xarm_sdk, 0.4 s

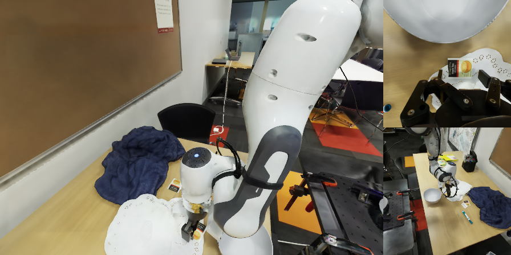R 547 104 29, -1 1 -100, 24 97 0, 81. Camera 473 353 633, 27 -78 -56, -95 -32 -2
arm.set_servo_cartesian([546.5, 103.7, 29.0, 179.9, -0.7, 166.2])
arm.set_gripper_position(788)

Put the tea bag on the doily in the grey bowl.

arm.set_servo_cartesian([549.2, 105.8, 16.5, 179.8, 0.0, 166.7])
arm.set_gripper_position(789)
